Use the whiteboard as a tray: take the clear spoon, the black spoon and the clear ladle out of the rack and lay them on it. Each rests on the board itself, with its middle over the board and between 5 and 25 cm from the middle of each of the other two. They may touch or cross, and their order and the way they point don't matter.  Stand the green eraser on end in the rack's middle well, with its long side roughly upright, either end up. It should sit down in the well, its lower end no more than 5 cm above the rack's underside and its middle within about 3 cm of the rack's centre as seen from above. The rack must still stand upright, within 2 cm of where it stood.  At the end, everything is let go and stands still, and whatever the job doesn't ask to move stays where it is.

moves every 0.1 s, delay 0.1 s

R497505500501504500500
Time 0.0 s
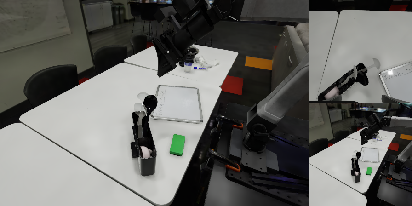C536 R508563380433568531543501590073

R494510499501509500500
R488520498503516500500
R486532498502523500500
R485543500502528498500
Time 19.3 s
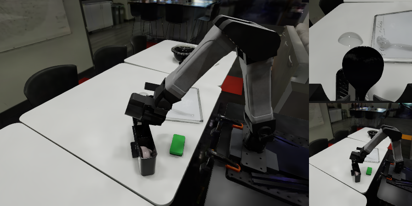C536 R492617381485551585597523503042

R500499503503501501500
R500499503
R501499502
hold
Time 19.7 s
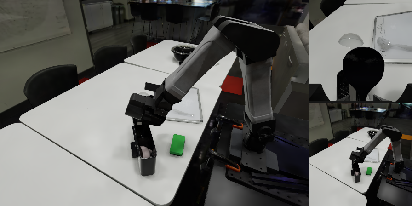C536 R492617382485549586597524503042

hold
hold
hold
hold
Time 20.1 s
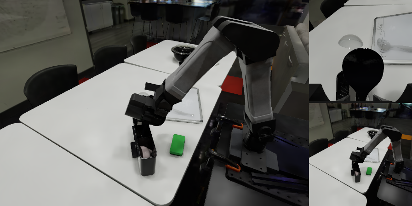C536 R492617382485548586597524503042

R501500499499500500460
R502500499499500500460
R501500500499500500472
R501500499499500500486
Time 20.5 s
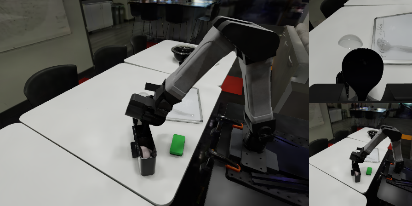C536 R492617382485548586597524503014

R502488499502500500486
R503476499504501500486
R504454506503501500490
R504432514
R501415519501500501490
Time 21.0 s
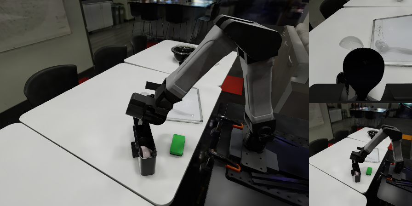C536 R494614382486548587597523503014

R498431516
R501437515499499500490
R505454509497498496490
R506456508496497495490
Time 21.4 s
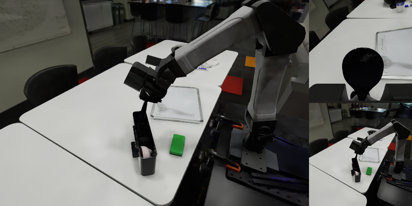C536 R492593389486545588596527501013

R504464504496497498490
R503474499496497500490
R502484495497497500490
R501488495497497500490
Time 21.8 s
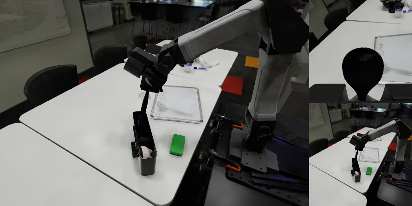C536 R494587392488546588597524501013

R499487496497497501490
R499487496497498502490
R498486497498498502490
R498488498499499503490
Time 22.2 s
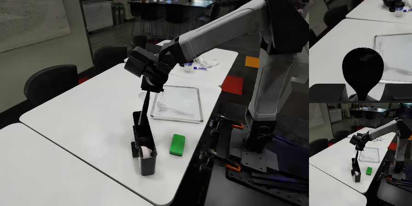C536 R494586391487548587597522502013

R498493499
hold
R500502500
R500502500
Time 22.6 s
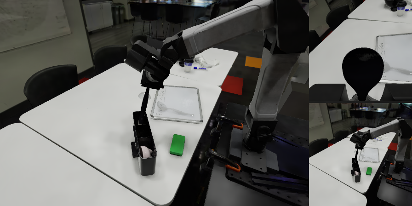C536 R494583390485549586597525503013

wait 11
R504502509498497497490
R508503517497494495490
R513506528494489493490
R516508533493485493490
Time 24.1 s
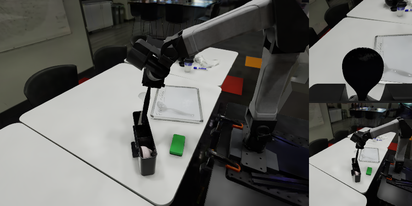C536 R496584394486551585598520504013

R515509533492480492490
R510510530491477493490
R506514528491475493490
R506518526491474492490
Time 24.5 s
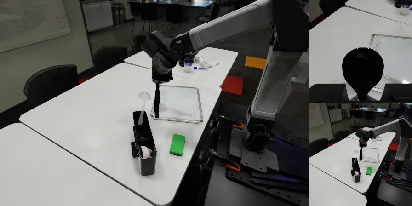C536 R504588407483561578599511513013

R507522525491474492490
R507527524491474491490
R507533524490475489490
R506536524490475489490
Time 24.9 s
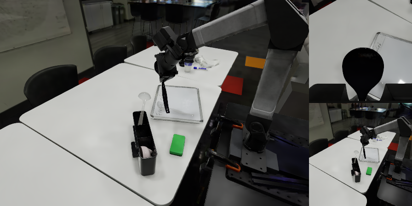C536 R510593417475570567595504531013

R504532525491475490490
R503527526492475492490
R504526527492476492490
R506529526491477491490
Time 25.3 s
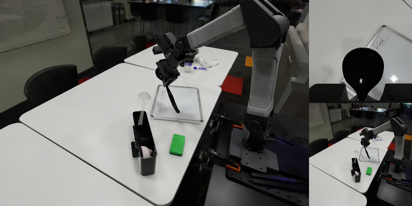C536 R514603427472579555588497548013

R510532523490477490490
R513535520489477489490
R515536518489477488490
R515537519488478488490
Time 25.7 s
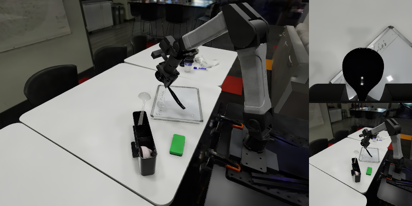C536 R517612438471585543577494563013

R516536518488478488490
R517536518488478488490
R519537516488478488490
R520538516487479488490
